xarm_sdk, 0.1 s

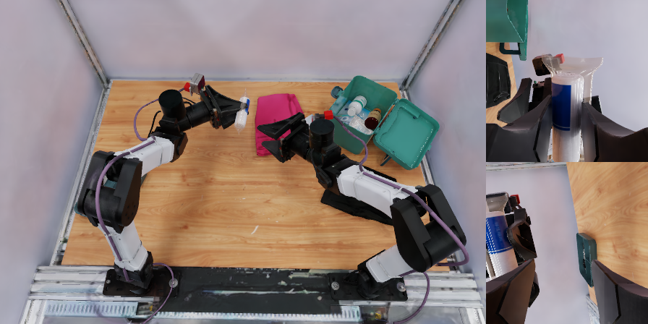R 364 -27 204, 71 64 -28, -18 -22 -96, 58. L 408 39 267, 46 -89 2, -3 0 100, 28. Camera -170 18 979, 50 2 -87, 2 -100 -1
right.set_servo_cartesian([364.0, -26.7, 203.6, -106.4, -2.1, -47.6])
right.set_gripper_position(575)
left.set_servo_cartesian([408.4, 39.3, 266.7, 88.9, -1.6, 27.7])
left.set_gripper_position(272)

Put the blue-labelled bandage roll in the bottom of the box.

right.set_servo_cartesian([364.0, -15.9, 250.4, -93.7, -1.8, -49.8])
right.set_gripper_position(582)
left.set_servo_cartesian([400.6, 41.3, 252.0, 89.9, -0.3, 26.2])
left.set_gripper_position(0)
